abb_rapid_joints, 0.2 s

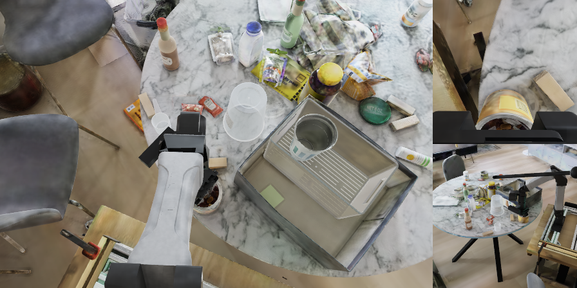R joints 21 96 63 -56 -3 -53, 255 69 53, 0 5 -100, 96 -28 -2, 25. Camera 143 -5 749, 32 14 -94, 39 -92 0
MoveAbsJ [20.7,95.7,63.1,-56.3,-3.0,-53.2], vmax, fine, tool0;
g_MoveTo 24.6;

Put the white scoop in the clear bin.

MoveAbsJ [21.1,93.9,70.2,-65.4,-3.0,-52.7], vmax, fine, tool0;
g_MoveTo 24.3;
